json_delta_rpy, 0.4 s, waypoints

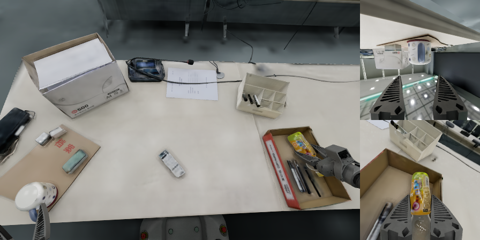R 510 -586 36, 61 -6 -79, 30 -91 29, 70. L 323 560 134, 90 43 7, -43 90 0, 119. Camera 365 63 760, 42 -7 -91, -6 -100 5

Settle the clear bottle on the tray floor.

{"right": {"position": {"x": 0.7, "y": -2.0, "z": 0.9}, "grip": 0.70}, "left": {"position": {"x": 0.0, "y": -0.1, "z": 0.0}, "rotation": {"roll": 0.0, "pitch": 0.0, "yaw": 0.1}, "grip": 1.00}}
